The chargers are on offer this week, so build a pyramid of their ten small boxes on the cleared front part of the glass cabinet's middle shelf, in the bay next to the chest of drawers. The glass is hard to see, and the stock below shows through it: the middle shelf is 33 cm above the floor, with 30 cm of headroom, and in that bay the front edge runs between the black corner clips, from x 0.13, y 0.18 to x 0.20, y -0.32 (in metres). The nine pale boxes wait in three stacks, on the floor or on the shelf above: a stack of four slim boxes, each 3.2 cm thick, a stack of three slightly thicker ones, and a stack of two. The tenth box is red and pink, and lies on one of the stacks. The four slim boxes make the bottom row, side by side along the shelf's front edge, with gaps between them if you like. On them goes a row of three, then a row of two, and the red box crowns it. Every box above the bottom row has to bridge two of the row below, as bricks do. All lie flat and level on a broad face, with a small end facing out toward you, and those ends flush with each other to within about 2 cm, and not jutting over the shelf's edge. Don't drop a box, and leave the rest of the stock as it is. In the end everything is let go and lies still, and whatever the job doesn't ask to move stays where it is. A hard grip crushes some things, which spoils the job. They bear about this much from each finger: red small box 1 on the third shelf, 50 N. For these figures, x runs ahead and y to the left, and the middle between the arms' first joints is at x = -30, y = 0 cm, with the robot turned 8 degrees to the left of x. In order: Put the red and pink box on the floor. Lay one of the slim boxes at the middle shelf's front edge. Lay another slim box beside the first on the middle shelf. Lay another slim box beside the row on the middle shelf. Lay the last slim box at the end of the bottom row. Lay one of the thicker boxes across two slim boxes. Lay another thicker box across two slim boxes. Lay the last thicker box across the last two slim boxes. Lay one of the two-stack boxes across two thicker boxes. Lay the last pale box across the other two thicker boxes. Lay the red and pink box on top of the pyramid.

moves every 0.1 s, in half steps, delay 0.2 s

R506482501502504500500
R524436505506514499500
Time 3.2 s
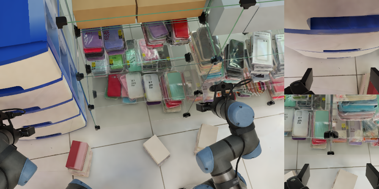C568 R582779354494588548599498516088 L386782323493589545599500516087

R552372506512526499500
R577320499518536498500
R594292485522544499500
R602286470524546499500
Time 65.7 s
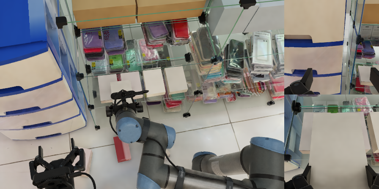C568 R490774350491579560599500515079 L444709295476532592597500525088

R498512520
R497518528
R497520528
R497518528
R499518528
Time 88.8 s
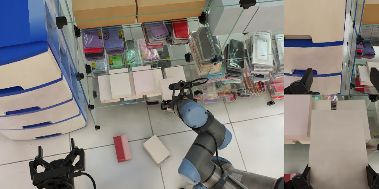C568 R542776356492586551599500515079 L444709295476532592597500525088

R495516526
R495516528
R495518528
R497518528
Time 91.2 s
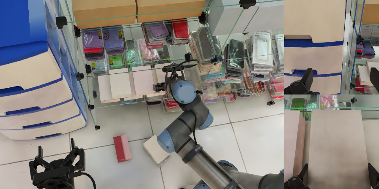C568 R539789380493586551599500515087 L444709295476532592597500525088

R508460433
R524440420
R538430418
R561420427504508500500
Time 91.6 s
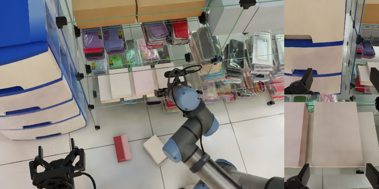C568 R541783370493586551599500515088 L444709295476532592597500525088

R572420440506514501500
R584418454508520499500
R590420459508518499500
R593420465508518499500
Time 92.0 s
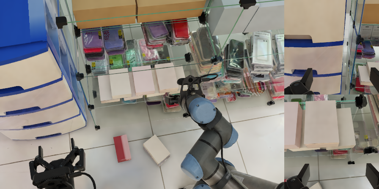C568 R552768357496585553600499509088 L444709295476532592597500525088

R594422469508518501500
R596422476508518501500
R597422478508518499500
R599420482508518499500
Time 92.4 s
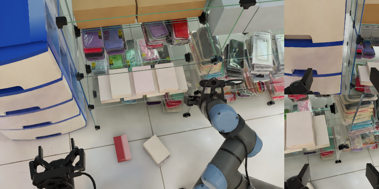C568 R569754351502582558600499498088 L444709295476532592597500525088

R599420484508520499500
R598422486508518499500
R598422490506518499500
R598420492506518499500
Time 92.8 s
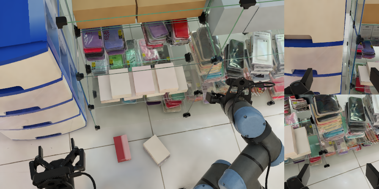C568 R587739348510578562599499486088 L444709295476532592597500525088

R595420496506518501500
R579432498506516499500
R563446500504512499500
R530472502502506500500
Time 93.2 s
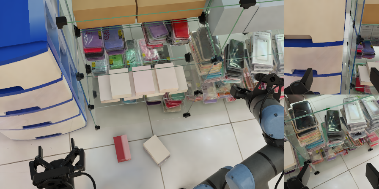C568 R605724346517575563597500474088 L444709295476532592597500525088

R512490501
hold
hold
hold
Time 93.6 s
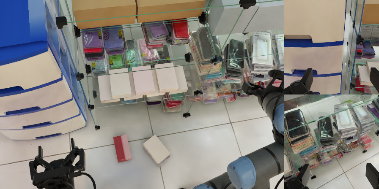C568 R611718346519574564596500471088 L444709295476532592597500525088

L528534520494500497500
L595628564481504494500
L668760605463508489500
L629710580471508492500
L628762560463504491500
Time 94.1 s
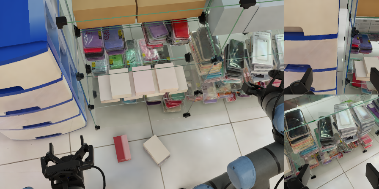C568 R611719346520574564596500471088 L454723302478539589597499524088

L617804535455500490500
L600772524461498493500
L559718497468496494500
L532650488478496495500
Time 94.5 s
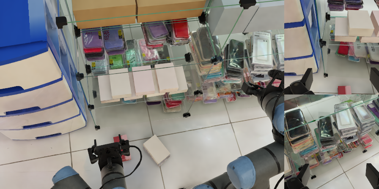C568 R611719346519575564596500471088 L478774313483562576598500522088

L524628489480496496500
L505530495
hold
hold
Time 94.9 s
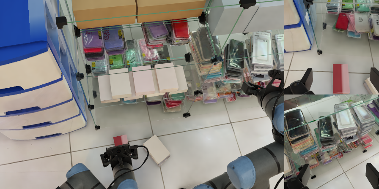C568 R611719346519575564596500471088 L485800312484572567597500524088

hold
L510504503
L535520508495496495500
L573546515489492491500
L609574517484488486500
L637602513480484485500
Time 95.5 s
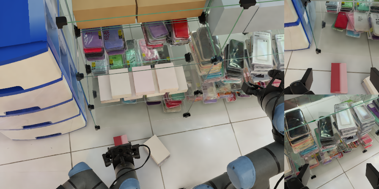C568 R611719346519575564596500471088 L488802313484574566597498526088

L654626507476478485500
L662650496473474487500
L657666483473472491500
L645676470475472493500
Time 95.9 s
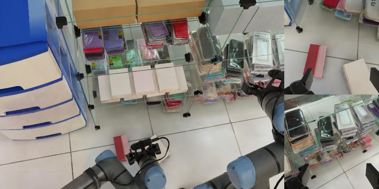C568 R611719346519575564596500471088 L513821315484583553593494537088

L626672461478472497500
L600656458482474498500
L573624463488478501500
L544580473492486501500
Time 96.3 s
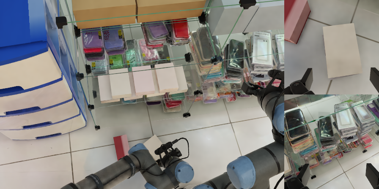C568 R611719346519575564596500471088 L538852309480591537584497554088

L520536488496494501500
L504510497
hold
hold
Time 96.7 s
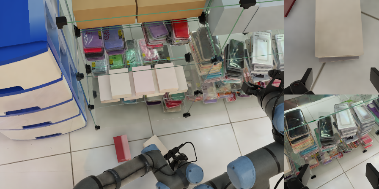C568 R611719346519575564596500471088 L546866305477592531580500560088

hold
L498512502
L498524502502500502500
L493532505
L491530507505500505500
L486524512507500505500
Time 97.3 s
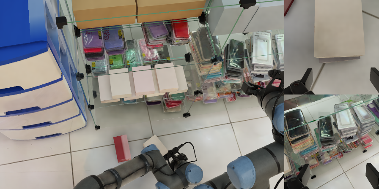C568 R611719346519575564596500471088 L546868305477592531580500560088

L486518518511500507500
L483510522511500509500
L481504524513500510500
L479502524513500510500
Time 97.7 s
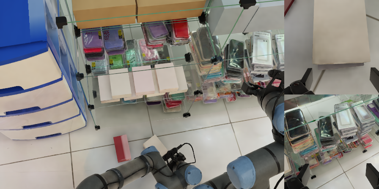C568 R611719346519575564596500471088 L543872308473590536580500560088

L481500524515500510500
L481502524513500512500
L481502524513500512500
L483502522511500509500
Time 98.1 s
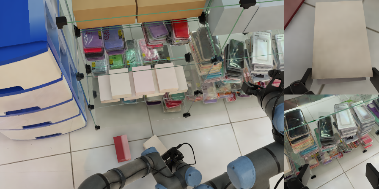C568 R611719346519575564596500471088 L540872312468584543580500560088

L485500520511500507500
L490502513505500505478
L493502507502500502478
L498498502500500500479
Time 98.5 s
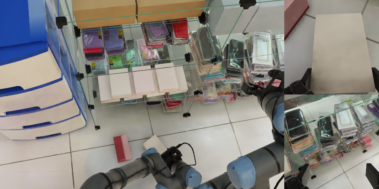C568 R611719346519575564596500471088 L537872316463579549580500560087

L498496502500500500491
L498482500500500500491
L498468500500500500491
L500440504
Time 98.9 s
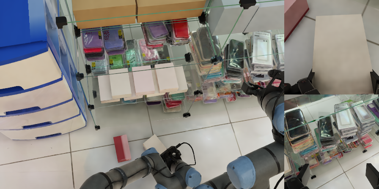C568 R611719346519575564596500471088 L536872317463579549580500560075

L501420508500504500490
L498396514502510500490
L498384516502516500490
L496376520502520498490
